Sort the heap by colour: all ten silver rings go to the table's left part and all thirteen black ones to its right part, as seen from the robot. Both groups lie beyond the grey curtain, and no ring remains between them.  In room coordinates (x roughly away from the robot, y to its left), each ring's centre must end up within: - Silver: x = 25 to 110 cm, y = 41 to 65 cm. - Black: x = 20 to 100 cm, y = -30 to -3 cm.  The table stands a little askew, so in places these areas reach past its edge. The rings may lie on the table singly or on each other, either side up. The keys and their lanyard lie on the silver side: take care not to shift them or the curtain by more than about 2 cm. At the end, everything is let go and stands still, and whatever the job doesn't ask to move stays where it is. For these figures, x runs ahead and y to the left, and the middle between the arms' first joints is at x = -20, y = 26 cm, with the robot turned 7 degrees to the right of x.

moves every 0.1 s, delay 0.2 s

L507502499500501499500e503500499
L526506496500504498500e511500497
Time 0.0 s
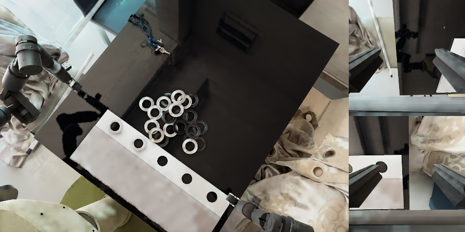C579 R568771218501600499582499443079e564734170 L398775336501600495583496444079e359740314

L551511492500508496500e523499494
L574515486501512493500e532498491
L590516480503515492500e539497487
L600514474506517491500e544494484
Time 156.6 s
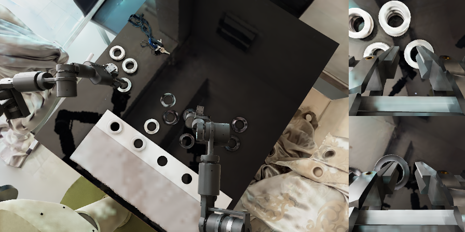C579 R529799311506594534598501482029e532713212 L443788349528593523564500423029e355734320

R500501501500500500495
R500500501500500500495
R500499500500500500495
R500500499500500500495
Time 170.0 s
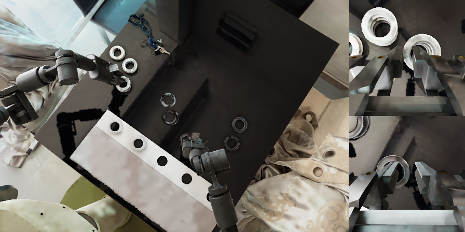C579 R525797284502594534600500492028e555722192 L446792350534593511530500405014e357739315

R500503500 L500502500
R500502500 L500502500
R500502501 L500502500
R500502501
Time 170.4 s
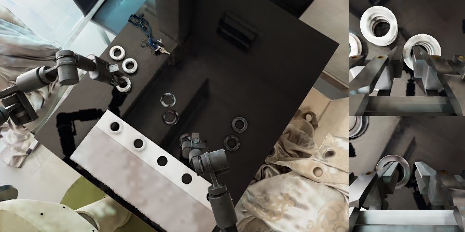C579 R525798284502594534600500492028e554723192 L446793350534593511530500405014e357739315

R500502500 L500502500
R500503500 L500502500
R500503500 L499502500
hold
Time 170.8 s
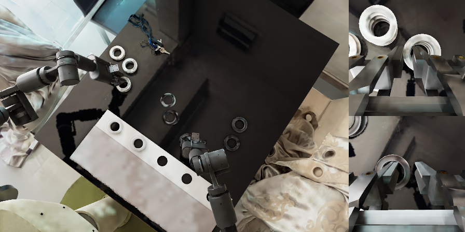C579 R525799284502594534600501492028e554723192 L446793350534593511530500405014e357739315

hold
hold
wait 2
R501500500500500500495 L501500500500500500516
R501500500500500500495 L500500500500500500516
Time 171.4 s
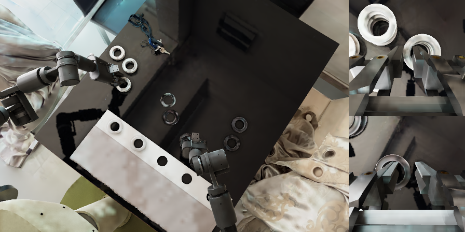C579 R525799284502594534600501492029e554723192 L446794350534593511530500405014e357740315

R500501501500500500495 L500500500500500500513
R500501499500500500495
R500499499500500500495
R500501496500500500495
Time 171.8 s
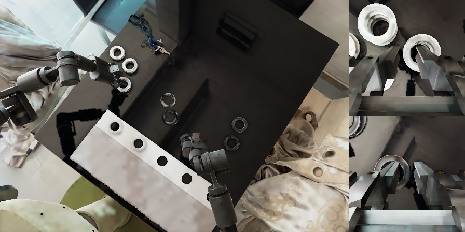C579 R525799284502594534600501491024e554723192 L445794350534593511530500405029e357740315

R500499498500500500495
R500500500500500500495
R500500500500500500495
R500500500500500500495
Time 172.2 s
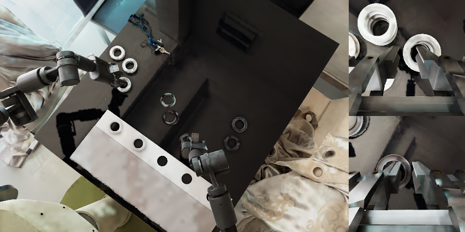C579 R524798284502594534600501492018e554723192 L445794350534593511530500405029e357740315

R500500500500500499495
R500500500500500499495
R500500501500500500495
R500500500500500500495
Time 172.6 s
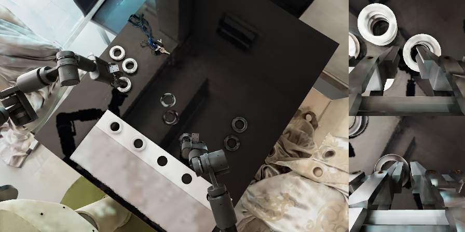C579 R524798284503594534600500492012e554723192 L445794350534593511530500405029e357740315

R500496500500500500495 L500494500
R500493500500500500495 L500488500
R500492500500500500495 L500485500
R500491500500500500508 L500486500
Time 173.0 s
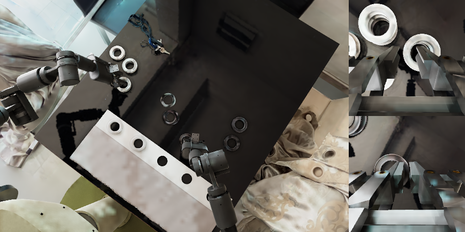C579 R525798283503594534600500492009e555723192 L445793350534593511530500405029e357739315

R500495500 L500491500
L500497500
hold
hold
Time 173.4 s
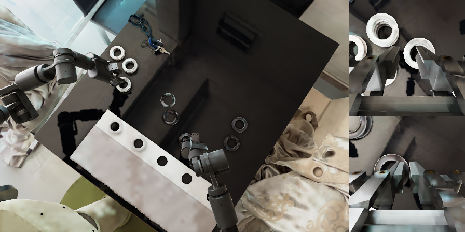C579 R524796283503594534600500492009e555722192 L446788350534593511530500405029e358737316

hold
R506497505501501500500e500499501
R524491517503506499500e499499502
R547484531505512498500e497499505
R569480537507516498500e496498506
R585480533507520498500e496497507
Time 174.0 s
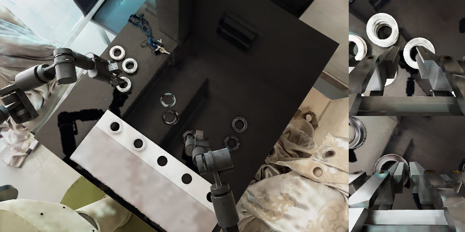C579 R532793288506593536599500485009e555721193 L446788350534593511530500405029e358737316

R594485521504522498500e495496509
R594493505502522500500e495495509
R586503490500521501500e496496508
R573513478497519503500e496495508
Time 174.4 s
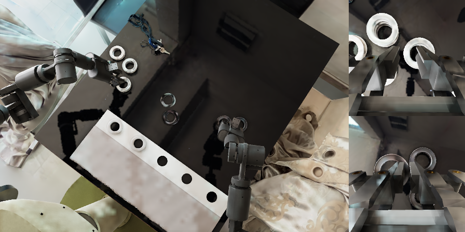C579 R568786300520590539590499457009e553720196 L446788350534593511530500405029e358737316

R555521472495516504500e497494508
R537523472495512504500e498495506
R522520477496508504500e499497504
R511513486498505503500e499498503
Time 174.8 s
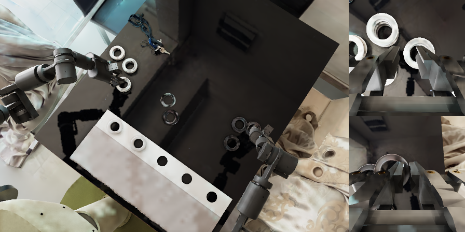C579 R595791292525592530577500437009e552718199 L446788350534593511530500405029e358737316

R504505495e499499501
hold
hold
hold
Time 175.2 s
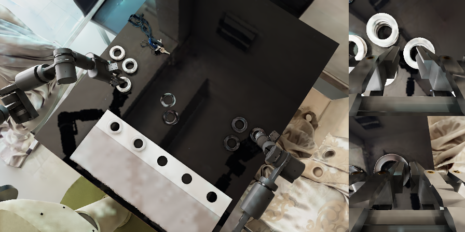C579 R601796286524594525572500431009e551717200 L446788350534593511530500405029e358737316

hold
L497499500499499501500e501500500
L488496497497495503500e501500500
L475493494494489504500e500501499
L464490491492485506500e499502498
L455488488491482508500e500502498
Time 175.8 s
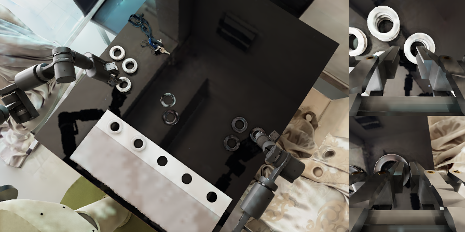C579 R601796286524594525572500431009e551717200 L443788350532594510533499406029e358737316

L449486486491481510500e501502497
L445485485491480511500e501502497
L445485484492480510500e500503497
L448486485493482510500e500503497
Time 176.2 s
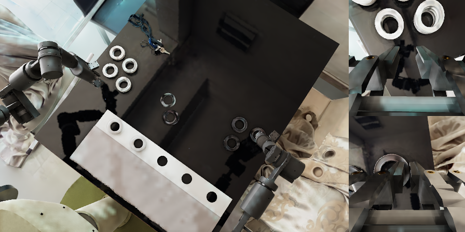C579 R601796286524594525572500431009e551717200 L422782344517599503561492421029e358738315

L455487487494485509500e501502498
L466490489496488507500e501502498
L479494493498493504500e500502498
L492498498e500501499
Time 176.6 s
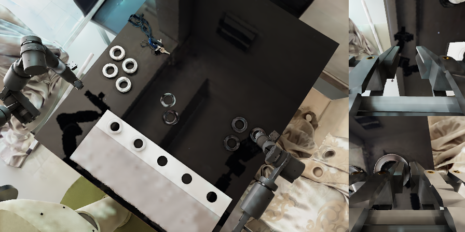C579 R601796286524594525572500431009e551717200 L401776337503600496580495440029e358739314

hold
hold
hold
hold
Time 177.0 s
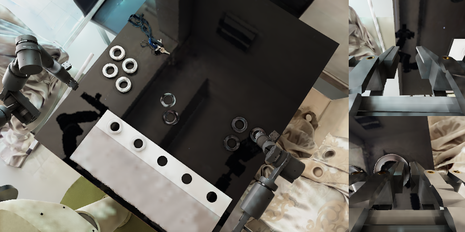C579 R601796286524594525572500431009e551717200 L398775336501600495583496444029e358740314

R500501500
R500502500
R499502500
R500502500
R500503500
R500503500
R500502500
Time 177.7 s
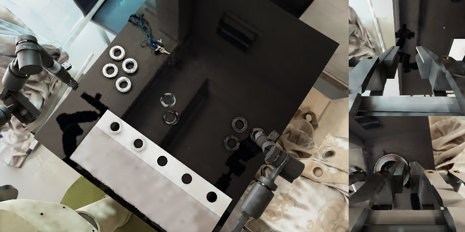C579 R601796286524594525572500431009e551717200 L398775336501600495583496444029e358740314

R500502500
hold
hold
hold
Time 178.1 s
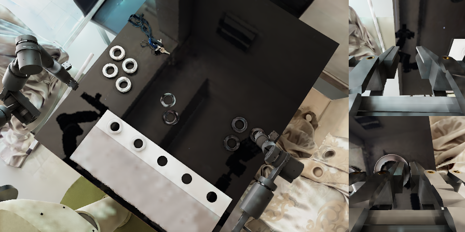C579 R601797286524594525572500431009e551717200 L398775336501600495583496444029e358740314

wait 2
R500500500500500500521
R500500500500500500521
R500500500500500500516
hold
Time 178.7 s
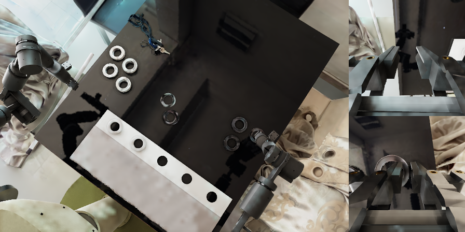C579 R601797286524594525572500431013e551717200 L398775336501600495583496444029e358740314

hold
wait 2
R500494500
R500488500
R500486500
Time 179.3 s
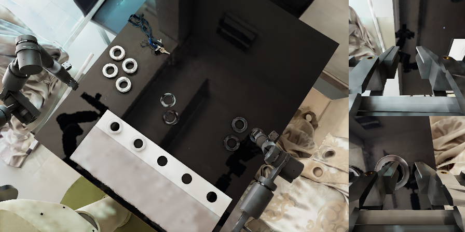C579 R601797286524594525572500431028e551717200 L398775336501600495583496444029e358740314

R500486500
R500491500
R500497499
hold
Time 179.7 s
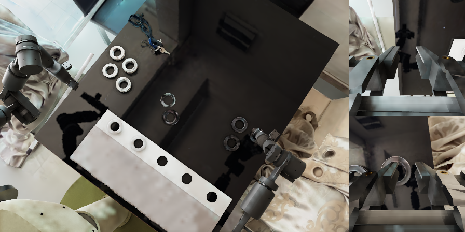C579 R600792287523594525573501431028e551716200 L398775336501600495583496444029e358740314

hold
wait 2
R492501508500497500500e497499503
R469503528502490498500e489501507
R436505552505481496500e480506511
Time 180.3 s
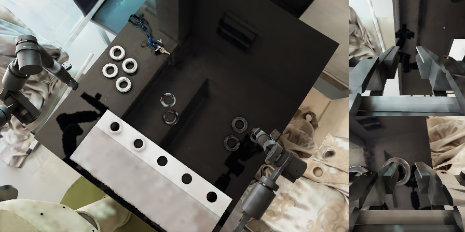C579 R600792287523594525573500432028e551716201 L398775336501600495583496444029e358740314

R405506567507474496500e472508514
R380506570508469496500e467507516
R364504563509467496500e465506515
R360503549509469498500e466506513
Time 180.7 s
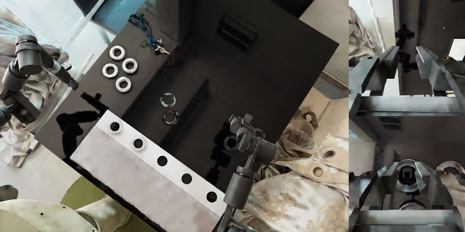C579 R570794308519590539590500456028e543718205 L398775336501600495583496444029e358740314

R370501533508472499500e469504511
R396499519507478500500e477503507
R436499509504487500500e486501504
R475500503502495500500e494500502
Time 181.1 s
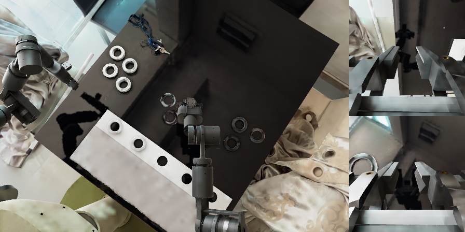C579 R515795326501584554600500498028e530720210 L398775336501600495583496444029e358740314

R496500500
hold
hold
hold
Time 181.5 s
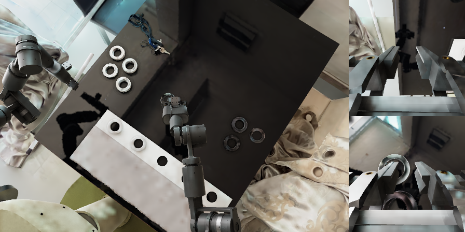C579 R503795327496583556600500506028e527721210 L398775336501600495583496444029e358740314

hold
R499501502
R499502504
R499502505
R499501505
R499501504
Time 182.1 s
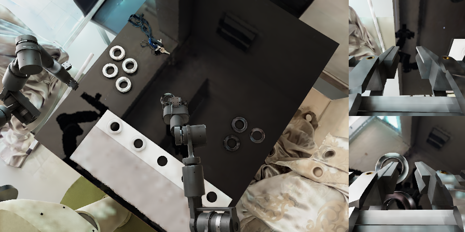C579 R504796328497583556600500506028e526720211 L398775336501600495583496444029e358740314

R499501504
R499501503
R499500503
R500500502
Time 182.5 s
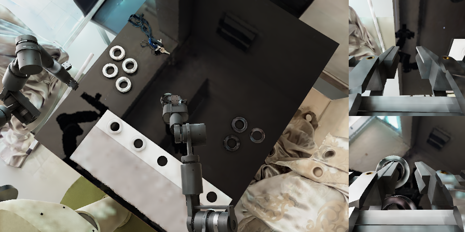C579 R504797329496583556600500506028e524719212 L398775336501600495583496444029e358740314

R500501501
R500502500
R500502500
R500502501
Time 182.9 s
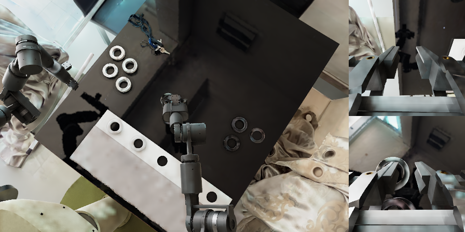C579 R504797330496583556600500506028e523719213 L398775336501600495583496444029e358740314

R500502501
R500502500
R500502500
R499503500
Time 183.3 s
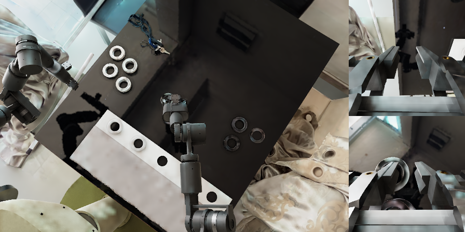C579 R504797330496583556600500506028e523719213 L398775336501600495583496444029e358740314

R500502500
R500502500
R500502500
hold
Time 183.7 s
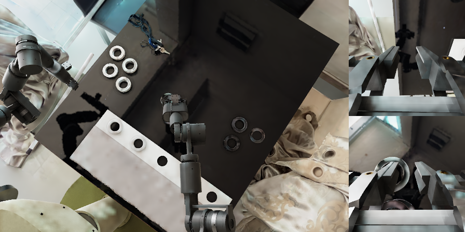C579 R504798330496582557600500506028e522719213 L398775336501600495583496444029e358740314

hold
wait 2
R500500500500500500495
R500500500500501500495
R500501500500501500495
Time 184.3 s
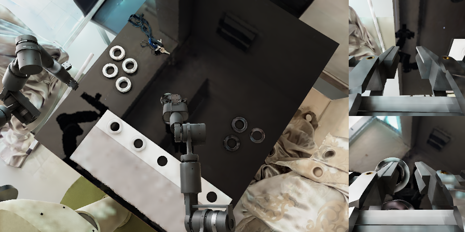C579 R504798331496582557600501506028e522719213 L398775336501600495583496444029e358740314

R500501500500500500495
R499500500500499500495
R499500500499500500495
R498503498499500500495
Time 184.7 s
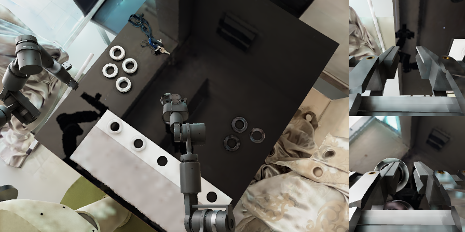C579 R504798331497582557600500505022e522719213 L398775336501600495583496444029e358740314

R499501499500500500495
R500501499500500500495
R499500499500500500495
R500500500500500500495
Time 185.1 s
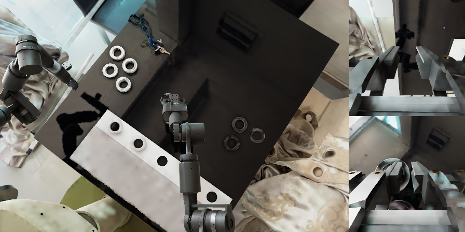C579 R503798331497582557600500505016e522718213 L398775336501600495583496444029e358740314

R500501500500500500495
hold
hold
R500494500
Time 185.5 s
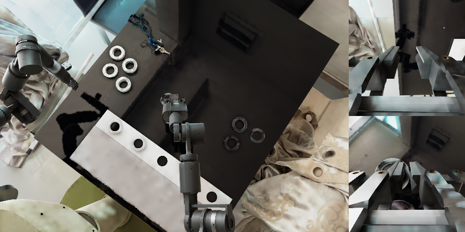C579 R503798331497582557600500505011e522718213 L398775336501600495583496444029e358740314

R500488499
R500489500
R501495500
hold
hold
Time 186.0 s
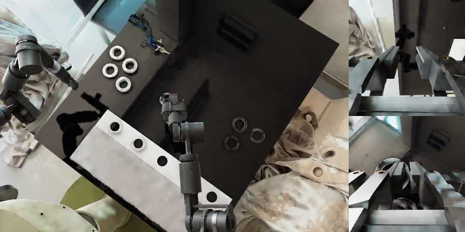C579 R503795330497582556600500505011e523718213 L398775336501600495583496444029e358740314

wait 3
R500501500
R500503500
R500503500
R500502500
R500502501
R500503500
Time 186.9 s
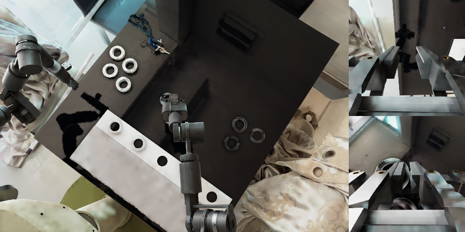C579 R503795330497583556600500505010e523718213 L398775336501600495583496444029e358740314

R500503500
hold
hold
hold
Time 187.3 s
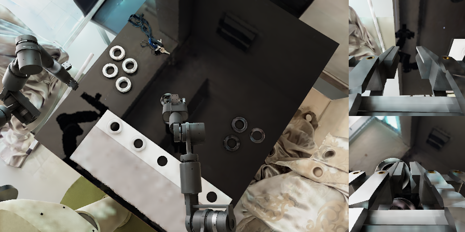C579 R504797330497583556600500505010e523718213 L398775336501600495583496444029e358740314

hold
R500500500500499500520
R500500500500499500520
R500500500500500500515
hold
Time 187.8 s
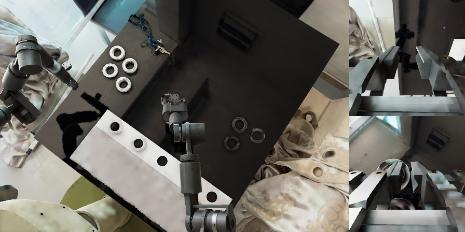C579 R504797330497583556600500506020e523718213 L398775336501600495583496444029e358740314

hold
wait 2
R500494500
R500488500
R500486500
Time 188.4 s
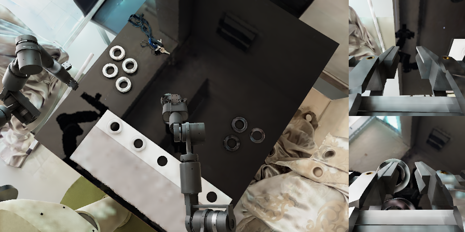C579 R503796330497583556600500506028e523718213 L398775336501600495583496444029e358740314

R501486500
R500491500
R501497500
hold
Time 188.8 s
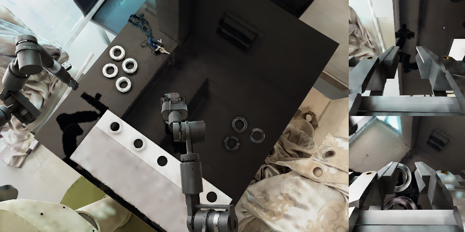C579 R503791330496582556600500506028e524717213 L398775336501600495583496444029e358740314

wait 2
R500503499
R500506499
R500507499
R501506499
R501505500
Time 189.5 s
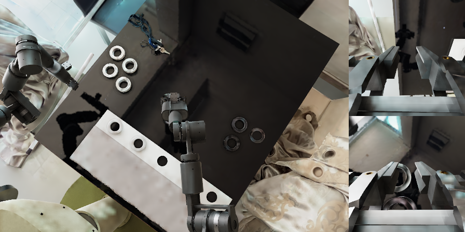C579 R503791330496582556600500506028e524717213 L398775336501600495583496444029e358740314

R500505500
R500505500
R500504500
R500503499
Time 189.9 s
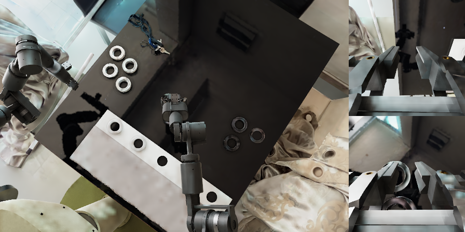C579 R503794330496583556600500506028e524718213 L398775336501600495583496444029e358740314

R501503500
R501503500
hold
R500502500
